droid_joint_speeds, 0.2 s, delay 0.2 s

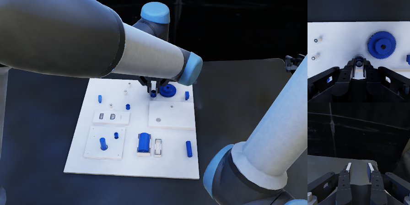R joints -239 -70 140 -209 -43 -39, 512 -493 172, 89 -6 -45, -2 -99 10, 30. L joints -221 -61 102 -130 -90 -32, 541 -47 50, 0 0 -100, -16 -99 0, 14. Camera -101 42 717, 65 -9 -75, -12 -99 2

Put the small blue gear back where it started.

[0.00, 0.00, 0.00, 0.00, 0.00, 0.00, 0.64, 0.00, 0.02, 0.01, -0.02, 0.00, 0.00, 1.00]
